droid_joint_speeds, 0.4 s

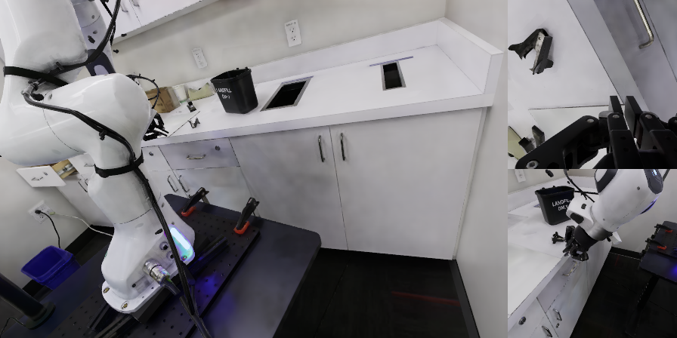R joints 38 28 16 -119 -91 147 58, 429 495 33, 65 9 -75, -73 36 -59, 11. Camera -150 -498 356, 62 59 -51, 52 -80 -29

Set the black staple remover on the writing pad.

[-0.39, -0.06, 0.07, 0.06, 0.80, 0.31, -0.49, 0.55]
